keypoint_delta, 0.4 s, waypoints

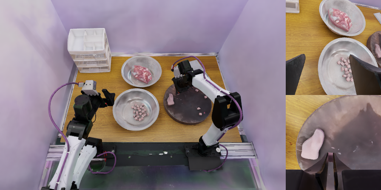R 224 862 520, -18 92 34, 92 3 40, 9. L -195 717 417, 24 25 94, 94 -30 -16, 86. Camera 965, 0 87 50, 100 0 0

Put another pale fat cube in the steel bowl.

R334472457509495515494493509 L500500500500500500500500500
